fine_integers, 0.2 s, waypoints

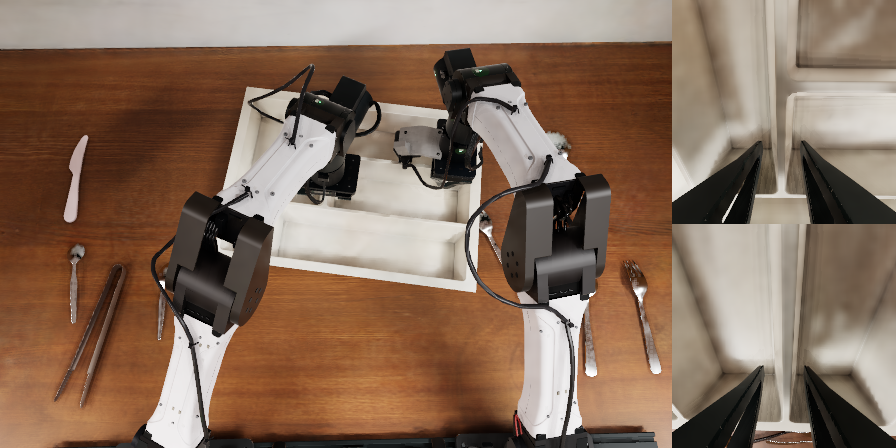R 458 -172 38, -1 0 -100, 99 -15 -1, 41. L 429 34 37, 7 -1 -100, -15 -99 0, 41. Camera 30 35 886, 37 -2 -93, -2 -100 1
45814,-17214,3799,-23740,-20421,145,4138,42899,3406,3693,31299,-2422,1058,4087

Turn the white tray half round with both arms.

45814,-17214,3799,-23740,-20421,145,0,42900,3426,3597,31298,-2421,936,0
